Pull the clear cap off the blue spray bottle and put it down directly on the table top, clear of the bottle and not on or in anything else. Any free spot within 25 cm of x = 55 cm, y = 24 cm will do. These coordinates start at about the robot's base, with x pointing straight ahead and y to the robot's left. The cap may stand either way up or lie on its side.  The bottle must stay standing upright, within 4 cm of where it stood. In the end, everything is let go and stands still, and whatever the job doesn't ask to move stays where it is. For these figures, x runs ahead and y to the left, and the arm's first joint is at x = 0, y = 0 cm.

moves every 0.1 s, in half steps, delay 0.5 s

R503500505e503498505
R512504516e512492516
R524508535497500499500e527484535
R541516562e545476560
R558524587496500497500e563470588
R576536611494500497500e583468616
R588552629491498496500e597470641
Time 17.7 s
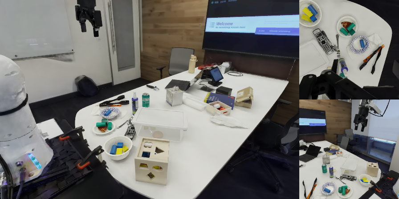C526 R434509437488598515421481559087e378447325

R597570645490498494500e609480661
R602592658487498493500e616496678
R604612666487498493500e620514690
R602634670487500493500e619536697
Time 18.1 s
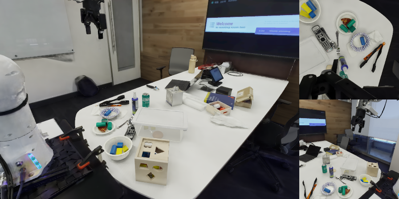C526 R439512445489598516421482559087e384445333

R597654670489500492500e616558699
R590672665489498492500e607580695
R583684653490498490500e597598686
R575692642490498490500e584614675
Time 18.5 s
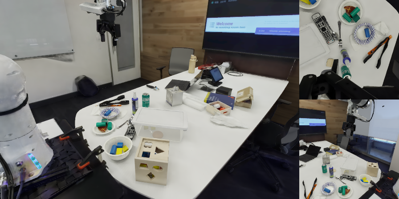C526 R452525464491599512420486558087e397444354

R566694626490498490500e574624660
R555690611492498491500e561630642
R547680595494496490500e549630624
R539662579494496490500e537622603
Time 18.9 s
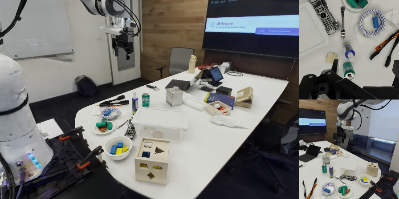C526 R463550486493600507419490557087e412451379

R533636564495498491500e528608583
R529602552497498490500e519590563
R527564540498500492500e512564542
R524530530500500491500e506540527
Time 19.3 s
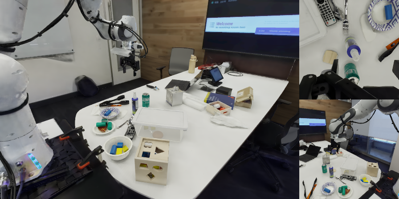C526 R468581500495600502417495555087e421466399

R522506522501502493500
R520494519501502493500
R517492514501502493500
R516496512499502494500
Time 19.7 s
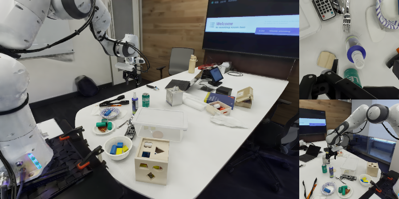C526 R470600506497600500416497554087e425479409

R514498508499502494500
R511500508
R507500505
R504502503
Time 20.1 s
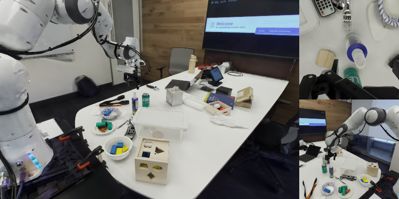C526 R471601508497600500416498553087e426482411

hold
hold
hold
R498498497
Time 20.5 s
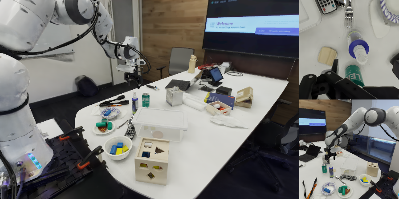C526 R472601509500600500416500554087e426482412

R498498497
R498498497
R498498497
R498498497
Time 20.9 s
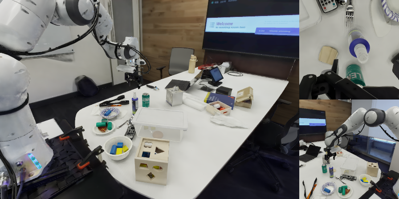C526 R473602509500600500416500554087e426484412

R498498497
R498498497
R498498497
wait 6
R499512503
R502528508
R503546510
R504562511
R504566516
R507564521
R509552525
R509542525506500499500
R509528525506500499460
R508518523506500499460
R507514521506500499460
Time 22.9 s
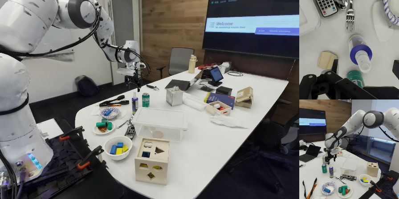C526 R472609508499600497416501554087e427486414

R507512521506500499460
R506514519506500499460
R506514519506500499460
R506514515504500500460
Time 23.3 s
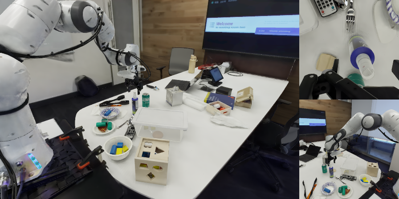C526 R472612508499600497416501554076e427489415

R504510511504500500460
R502506508503500501468
R499502503502500499475
R497502499500500500475
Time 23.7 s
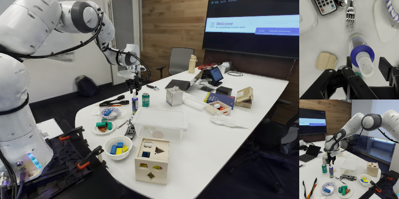C526 R473613509499600498416501554040e427490415

R497502499500500500475
R496502497
R496502497
R498502497
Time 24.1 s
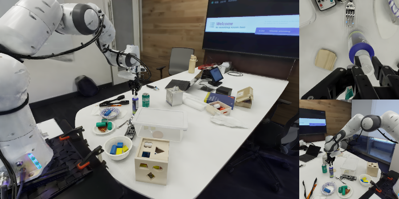C526 R474614511500600500416500554025e428491416

R498502497
R498498497
R498494497
R498484497
R498474497
R498456497
R498440497
R498424497
R496416493
R494432485
R492450482
R491468480495500503490
R490478478495500503490
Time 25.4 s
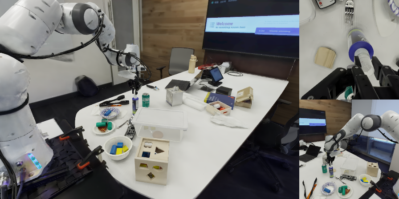C526 R474610513501600501416500554025e427490415

R490480478495500503490
R489480481
R492482486
R495488491
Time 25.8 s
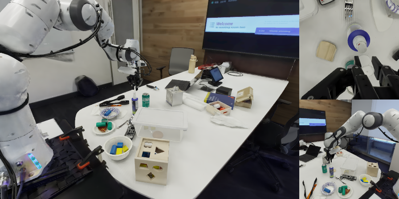C526 R475605514501600502416500554025e427487414

R497496495
hold
R501504502
R502504503
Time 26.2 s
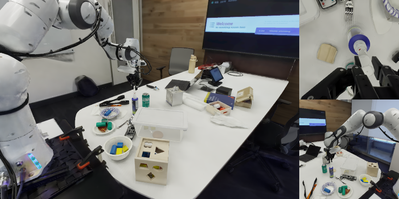C526 R473603511500600500416500554025e426486413

R503502505
R503502505
R503502505
R503502505
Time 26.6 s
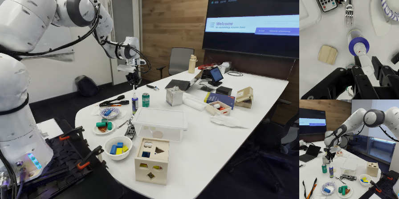C526 R473602510500600499416500554025e426484412

R503502505
R503502505
R503502505
R503502505
R503502505
R501502506
R501502506
R501502506
R501502506
R501502506
R500504504
R499504503
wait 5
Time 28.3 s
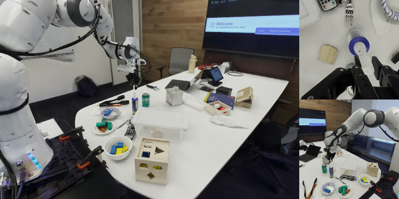C526 R473602511500600500416500554025e426484413

R491500475
R484500451
R473502423
R466498398
R461490385
R456486376
R453486371
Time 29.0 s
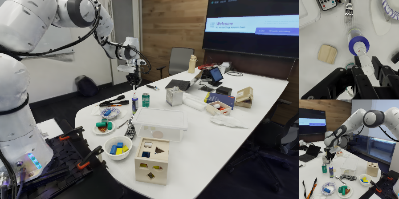C526 R473603511500600500416500554025e426483412

R451488367
R460488392
R460492392
R462496391
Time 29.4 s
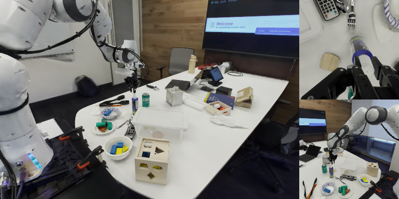C526 R470606501500600501417500555025e425478409

R460502383
R467498399
R466502398
R465506396
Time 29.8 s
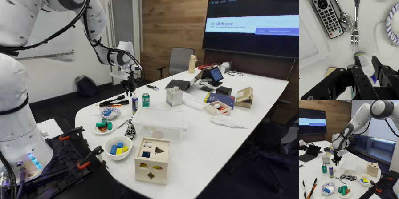C526 R466607488500600500417500555025e423470403

R463512388
R468506406
R469512407
R469518407
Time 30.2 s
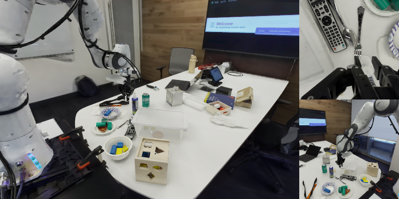C526 R462609477500600500417500555025e422466399

R467526399
R473518414
R474526416
R476536420
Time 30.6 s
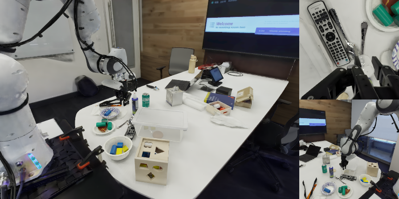C526 R458614466500600500417500555025e421463397

R474548416
R480542431
R483554436
R485564444
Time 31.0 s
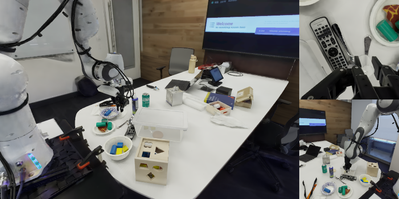C526 R454620457500600500417500555025e422463396

R485576444
R487562452
R491568459
R495566466
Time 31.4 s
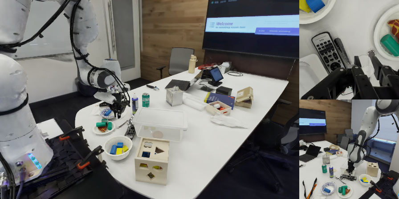C526 R452626449500600500417500555025e424466398

R498564471
R499560478
R502542483
R505536488
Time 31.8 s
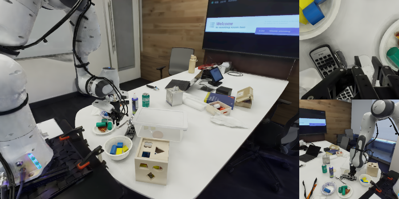C526 R449637443500600500417500555025e427472402

R506530490
R506526490
R506524490
R505522488
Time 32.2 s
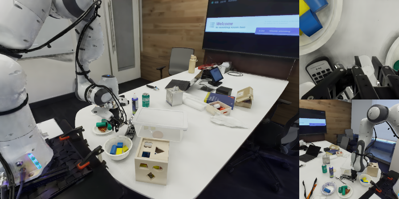C526 R448646441500600500417500555025e430478406

R505520488
R505520488
R505518488
R505512488
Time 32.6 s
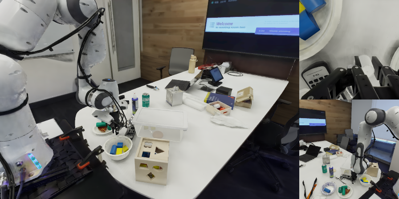C526 R448650441500600500417500555025e431483409

R505506488
R505502488
R505502488
R505502488
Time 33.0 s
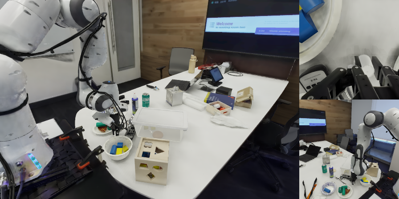C526 R448653441500600500417500555025e432485410

R505504488
R505502488
R505504488
R505502488500498500525
R505502488500498500525
R505500488500498500525
R503498489498496501524
R503486489498496501516
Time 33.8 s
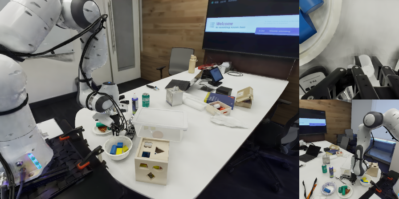C526 R448654441500600500417500555025e432486410

R500474488498496501508
R499438487
R499402487
R496362481
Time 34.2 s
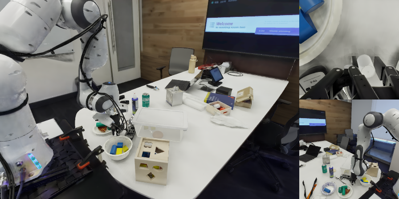C526 R449654441500600500417500556042e432486410

R490334474
R486364467495498503500
R482404460495498503500
R478446457495498503500
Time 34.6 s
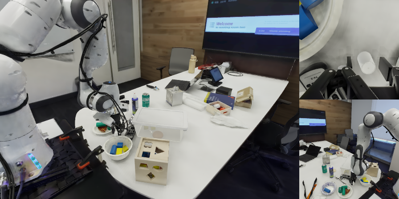C526 R450651443501600502417500555049e431482408

R479474459495498503500
R481486462495498503500
R484486468495498503500
R491484475
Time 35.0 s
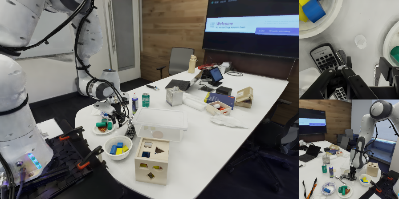C526 R452633445501600502417500555049e427471402

R496484484
R501488493
R501494497
hold
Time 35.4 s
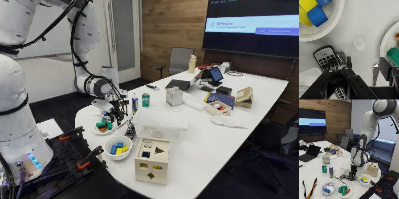C526 R450632441500600501417500555049e425467399

hold
R501506502
R501506502
R501506502
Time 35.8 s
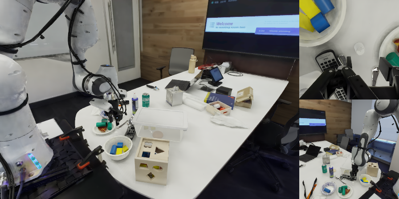C526 R449630439500600500416500555049e425465397

R501504502
R501504502
R501504502
R501504502
R501504502
R501504502
R501504502
R502504503
R502502503
R503502505
R503502505
R502502503
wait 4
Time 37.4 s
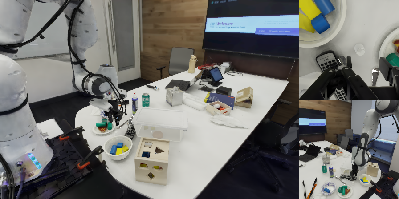C526 R449630439499600500416500555049e425465397

hold
hold
hold
hold
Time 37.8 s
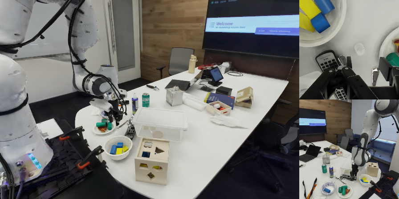C526 R449630439499600500416500555049e425466397

hold
hold
hold
hold
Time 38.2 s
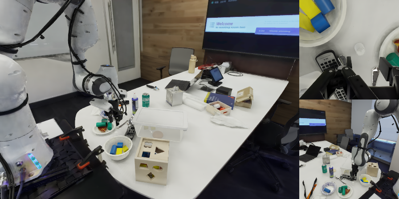C526 R449630439499600500416500555049e425466397

hold
hold
hold
hold
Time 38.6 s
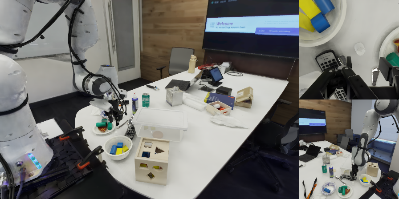C526 R449630439500600500416500555049e425466397

done
